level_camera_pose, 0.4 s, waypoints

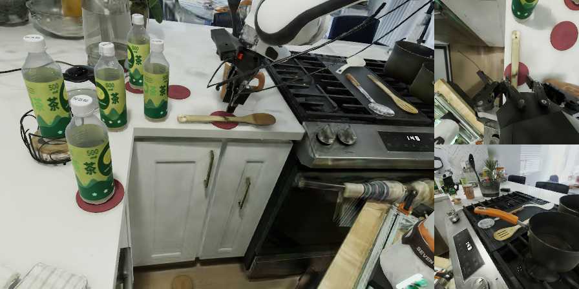R 95 400 669, -19 98 -5, -17 1 98, 50. Camera 461, 10 63 77, 99 -15 0
R524600417481598495483501598050

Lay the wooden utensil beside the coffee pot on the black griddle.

R524612416482598496482501598050
